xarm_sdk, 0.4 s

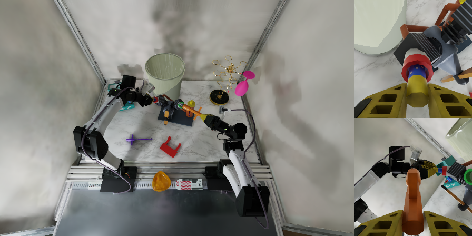R 225 -156 306, 48 87 14, 61 -22 -76, 18. L 383 128 238, 44 -56 -70, -76 -65 5, 18. Camera -172 -11 952, 51 -2 -86, 0 -100 2
right.set_servo_cartesian([224.8, -156.2, 306.3, -79.7, -39.5, -35.5])
right.set_gripper_position(161)
left.set_servo_cartesian([383.2, 127.8, 237.9, 176.3, -45.5, -46.8])
left.set_gripper_position(166)

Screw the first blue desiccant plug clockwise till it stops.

right.set_servo_cartesian([224.7, -156.2, 306.4, -79.7, -39.6, -35.5])
right.set_gripper_position(0)
left.set_servo_cartesian([385.5, 125.6, 235.7, 215.9, -30.1, -106.7])
left.set_gripper_position(110)
